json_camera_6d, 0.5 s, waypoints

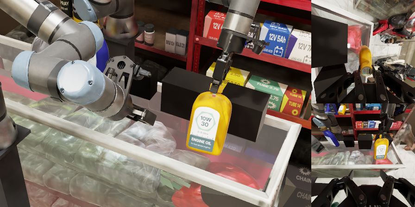R -55 29 1049, 27 23 94, 90 30 -33, 87. L 172 -43 1222, -30 93 19, -28 10 -95, 38. Camera 894, 3 -79 -61
{"right": {"position": [-0.055, 0.029, 1.049], "rotation": [0.351, -0.928, 0.124, 0.897, 0.296, -0.329], "gripper": 0.087}, "left": {"position": [0.172, -0.043, 1.222], "rotation": [0.910, 0.341, -0.235, -0.284, 0.103, -0.953], "gripper": 0.038}}

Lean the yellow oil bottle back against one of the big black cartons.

{"right": {"position": [-0.056, 0.029, 1.049], "rotation": [0.352, -0.928, 0.124, 0.897, 0.296, -0.328], "gripper": 0.087}, "left": {"position": [0.257, -0.038, 1.234], "rotation": [0.892, 0.303, -0.336, -0.354, 0.007, -0.935], "gripper": 0.000}}
